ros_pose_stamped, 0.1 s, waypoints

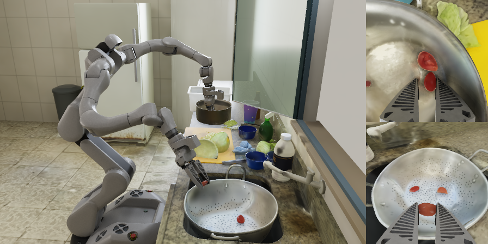R 561 -554 199, 57 -29 -77, -45 -89 0, 42. L 580 314 178, 14 -3 -99, -22 -97 0, 43. Camera 604 -1763 920, -10 93 -34, 99 11 0
right_pose: {position: {x: 0.5614, y: -0.5545, z: 0.1993}, orientation: {x: 0.914, y: -0.219, z: 0.332, w: 0.080}}
right_gripper: {position: 0.0419}
left_pose: {position: {x: 0.5804, y: 0.3141, z: 0.1779}, orientation: {x: 0.991, y: -0.113, z: 0.070, w: 0.007}}
left_gripper: {position: 0.0435}

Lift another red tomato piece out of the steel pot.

right_pose: {position: {x: 0.5613, y: -0.5547, z: 0.1986}, orientation: {x: 0.914, y: -0.218, z: 0.332, w: 0.080}}
right_gripper: {position: 0.0420}
left_pose: {position: {x: 0.5804, y: 0.3146, z: 0.1781}, orientation: {x: 0.991, y: -0.113, z: 0.069, w: 0.007}}
left_gripper: {position: 0.0246}
